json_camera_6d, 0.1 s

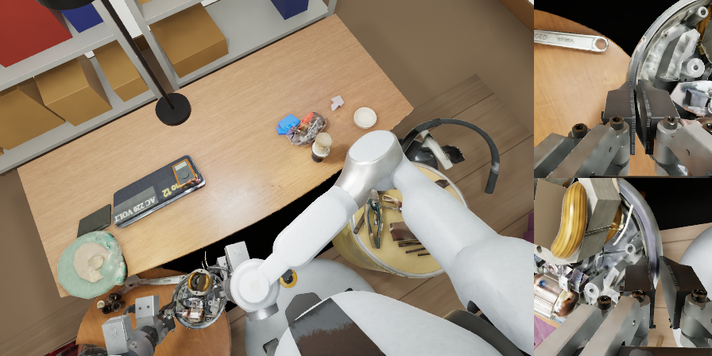R -119 310 795, -33 37 87, 90 -16 41, 10. L -257 345 781, 8 -7 99, 97 -23 -9, 7. Camera 1049, -1 -29 -96
{"right": {"position": [-0.119, 0.310, 0.795], "rotation": [-0.290, -0.914, 0.286, 0.900, -0.159, 0.406], "gripper": 0.010}, "left": {"position": [-0.257, 0.345, 0.781], "rotation": [-0.237, -0.970, -0.052, 0.969, -0.231, -0.091], "gripper": 0.007}}

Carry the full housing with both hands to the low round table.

{"right": {"position": [-0.132, 0.327, 0.811], "rotation": [-0.297, -0.915, 0.273, 0.895, -0.167, 0.413], "gripper": 0.000}, "left": {"position": [-0.270, 0.363, 0.797], "rotation": [-0.239, -0.969, -0.063, 0.969, -0.234, -0.083], "gripper": 0.000}}
